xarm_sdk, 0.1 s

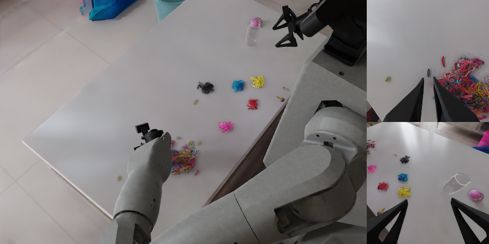R 418 -476 146, 57 48 -67, 64 -77 0, 89. L 483 214 36, 30 -3 -95, -42 -90 -10, 20. Camera 21 564 1209, 34 -40 -85, -76 -65 0
right.set_servo_cartesian([418.5, -476.1, 146.4, -179.8, -48.3, 39.6])
right.set_gripper_position(841)
left.set_servo_cartesian([483.4, 213.9, 35.8, -174.0, -16.4, -26.8])
left.set_gripper_position(187)

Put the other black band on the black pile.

right.set_servo_cartesian([418.5, -475.9, 146.3, -179.8, -48.3, 39.7])
right.set_gripper_position(848)
left.set_servo_cartesian([483.2, 211.2, 33.8, -174.4, -16.6, -26.8])
left.set_gripper_position(180)
